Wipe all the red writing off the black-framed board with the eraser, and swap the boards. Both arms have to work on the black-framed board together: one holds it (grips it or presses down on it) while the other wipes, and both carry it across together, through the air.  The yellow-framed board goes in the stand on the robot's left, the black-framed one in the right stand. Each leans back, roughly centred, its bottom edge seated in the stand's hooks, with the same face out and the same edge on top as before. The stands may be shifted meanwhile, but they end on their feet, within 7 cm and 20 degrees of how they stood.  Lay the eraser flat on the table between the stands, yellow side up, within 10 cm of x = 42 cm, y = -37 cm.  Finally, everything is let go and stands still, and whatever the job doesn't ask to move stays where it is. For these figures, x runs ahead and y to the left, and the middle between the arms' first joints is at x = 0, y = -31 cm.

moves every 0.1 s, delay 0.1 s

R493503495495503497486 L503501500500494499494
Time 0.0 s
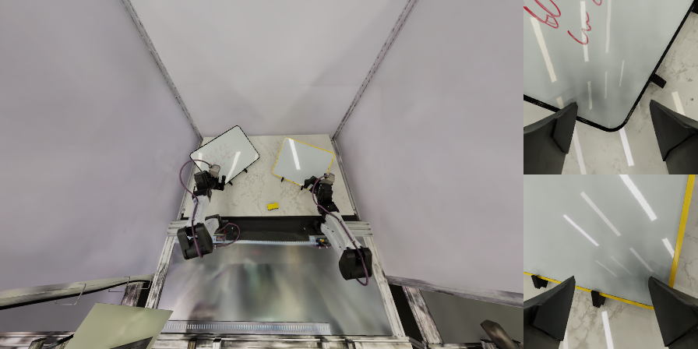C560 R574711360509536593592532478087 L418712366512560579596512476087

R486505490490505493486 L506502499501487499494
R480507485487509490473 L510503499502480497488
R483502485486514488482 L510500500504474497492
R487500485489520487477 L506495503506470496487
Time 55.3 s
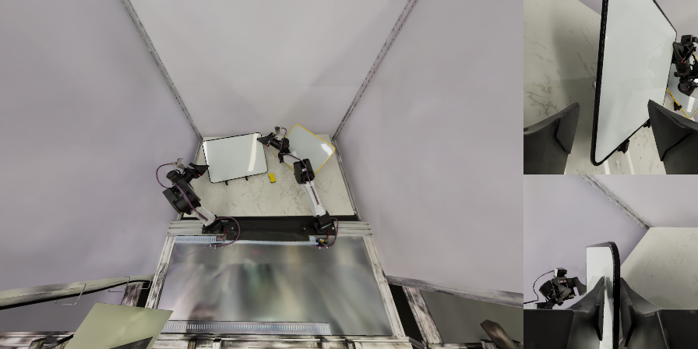C560 R485694442417474550510580559015 L395702387540511591568430479083

L493496498507505502500
L493495499507505502500
L492494500507505502500
L493492501507504503500
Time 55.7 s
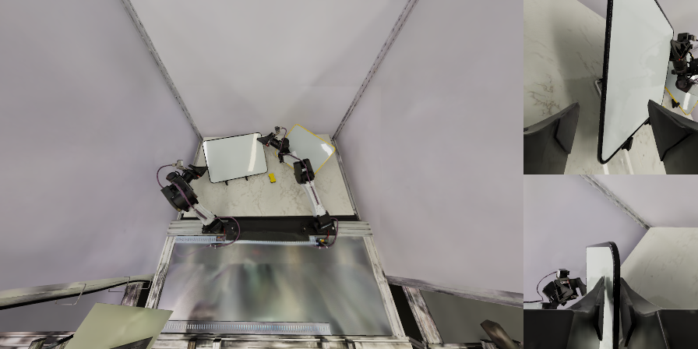C560 R485694442417474550510580559015 L394704386543509590566429476083

L495490501506503503500
L496488500506503504500
L497489500505503504500
L497490500504502503500
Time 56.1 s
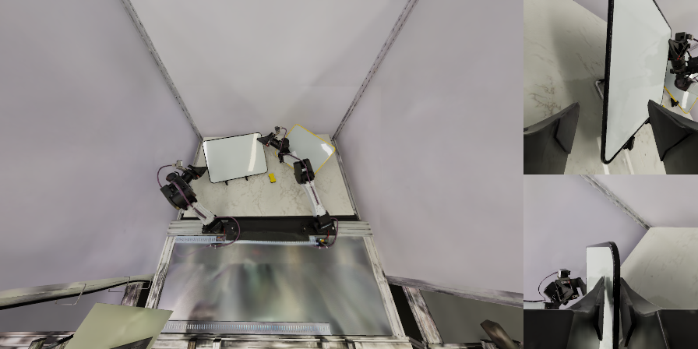C560 R485694442417474550510580559015 L393704386544507590565429473083

L496491500504502503500
L496492500504501503500
L498495500503501502500
hold
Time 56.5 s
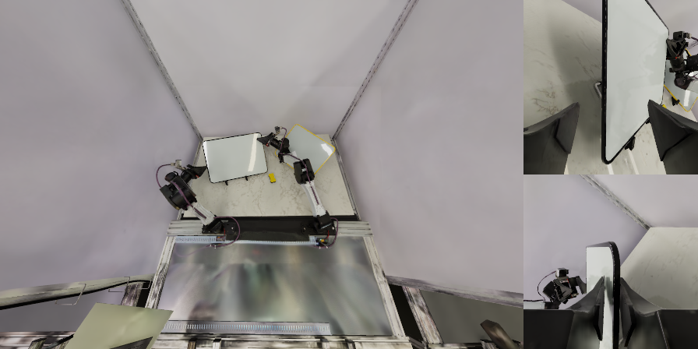C560 R485694442417474550510580559015 L392702387545505589567432470083

hold
hold
hold
hold
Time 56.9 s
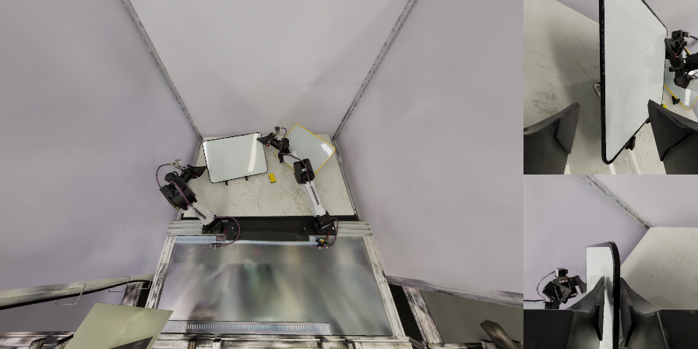C560 R485694442417474550510580559015 L392702386546504589567432469083

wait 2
L506502511499503498500
L512503522499506496500
L517503533500508494494
L523503538501509494494
L523500537501506494489
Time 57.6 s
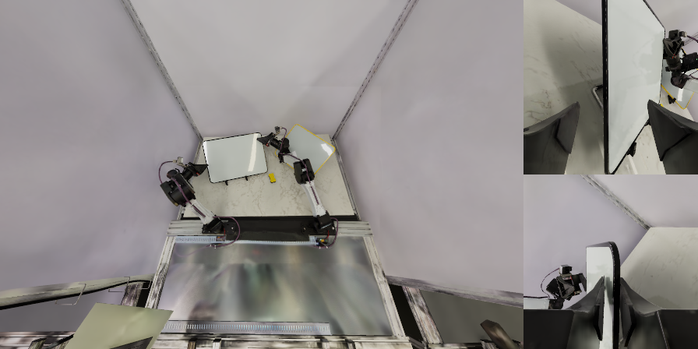C560 R485694442417474550510580559015 L395703393551503586562429465080

L520496535502503494493
L517492531503502495488
L515491528503501495492
L509493520502499496478
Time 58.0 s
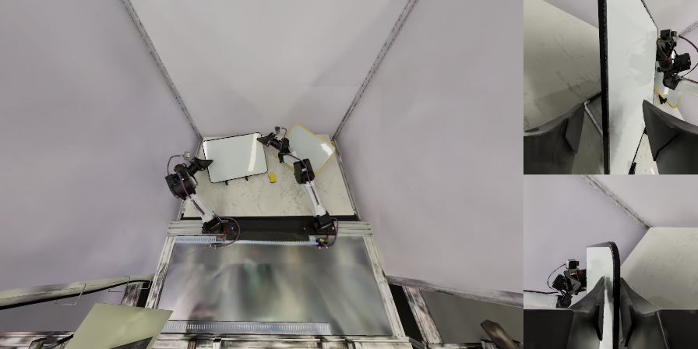C560 R485694442417474550510580559015 L402704403559499581554426460065

L505495513501498497483
L501496507501498498472
L499498506501498499482
L499499506501498500471
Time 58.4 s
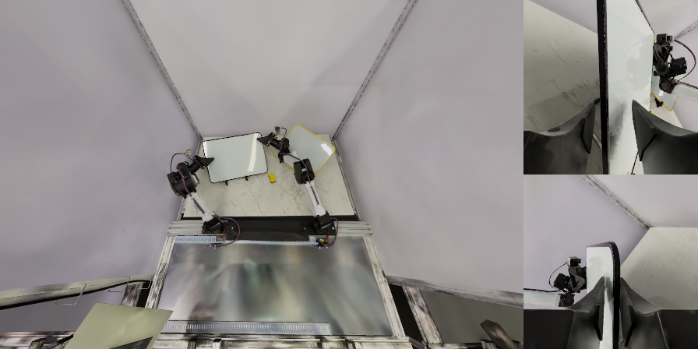C560 R485694442417474550510580559015 L403703406559497581552425459038

L499500505501498500482
L499500505501498500488
L498501505502497502492
R499495499500501499500 L497501505503497501493
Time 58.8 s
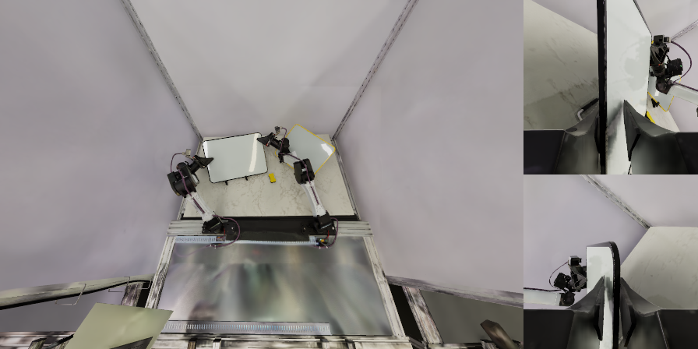C560 R485694442417474549510580559015 L404703406560497580549423460023

R497490498500501497500 L495501505503497500493
R498487497500502496500 L496501506504498499490
R499482495501503495500 L496501506503498498490
R507482489502506495490 L502500508503501499504
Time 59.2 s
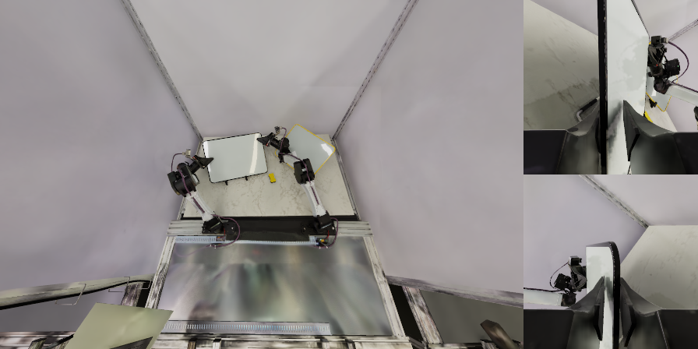C560 R485694442417476550511581557015 L404703406561495579547422459021

R514481485503508497490 L506500511503503500500
R520481483505510498504 L510500513503504501500
R523482483507511499500 L513500515502505501500
R520482490507509500500 L512497517502503502500
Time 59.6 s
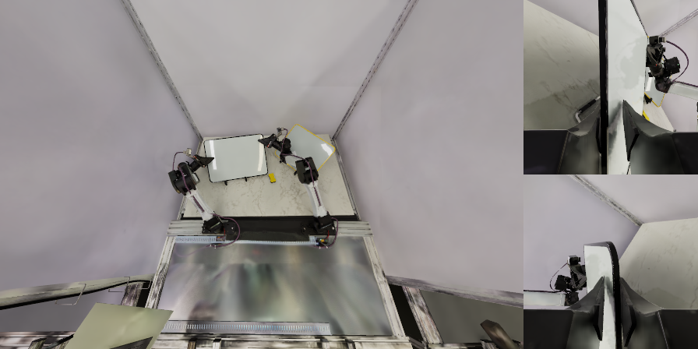C560 R488694438420481556517583553015 L405703407566493575543421456021

R516481497507507501490 L512494520502501503500
R511480506506504502490 L509490522502499504500
R508481511505503503490 L507487524502497505500
R507472506505502504490 L506477517502497506500
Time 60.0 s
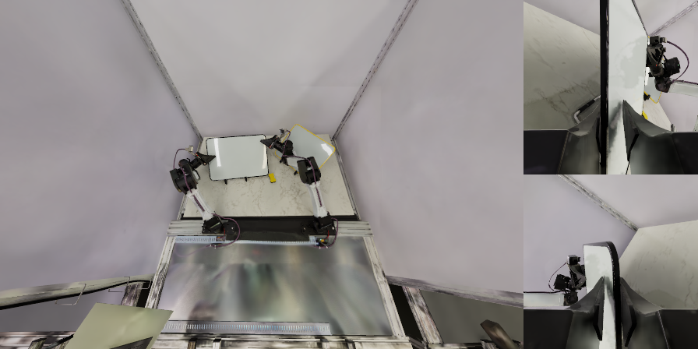C560 R493693437423480560520583553015 L408702411570495571541421454021

R505462502506501504504 L506467510503496506500
R505447494505501505490 L506452501503497504490
R506430488504500505494 L505437495502498502490
R508416491499500505493 L506425498498501497490
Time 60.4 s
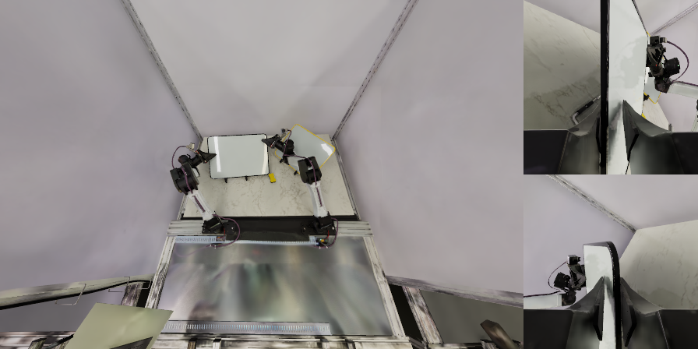C560 R494692438423481561519585550015 L409699412570498571541420457020

R508424492500500505493 L505436500499500497490
R508425497495500506490 L505435506494503492490
R508429500490499507490 L507439509489504488490
R508424502485498508490 L508433511485506484490
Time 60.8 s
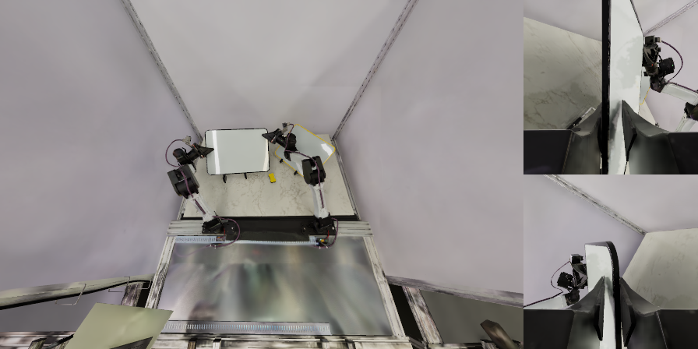C560 R495679437423483562518587545015 L409684412573497568536417458017

R507429499490498508490 L508444508489504488490
R508422495490498509490 L508443506488504486493
R509421494487499510490 L509443504486504484495
R508430494490499509490 L508452504489503487490
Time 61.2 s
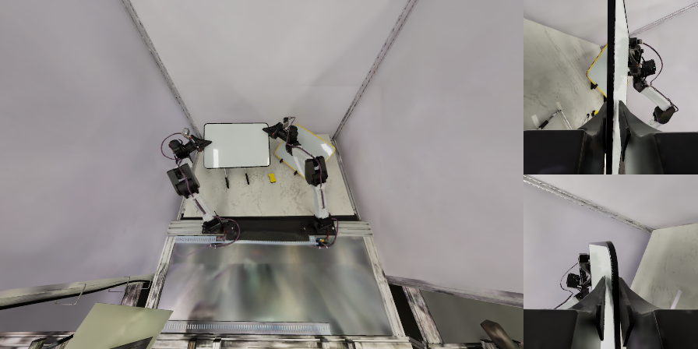C560 R496669440423490563514594532013 L410671416577497564522408469010

R511421492490500509490 L510448504488503487492
R513418491488501510490 L511448504487504485495
R511426490491501509490 L510458503490503488500
R511427489493502509490 L509461502491503489500
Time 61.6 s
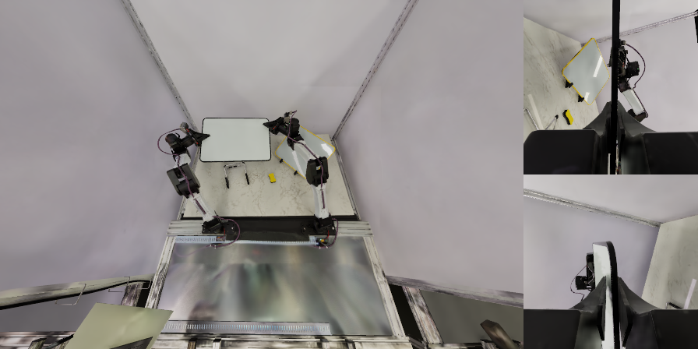C560 R497656441423495563509598519009 L411657418578494562507402482004

R511440490492503508492 L510465500492502490500
R509452492495503506494 L509472500494502492500
R508461493498503505495 L508476500496501495497
R508470494500503504500 L508481500498500497497
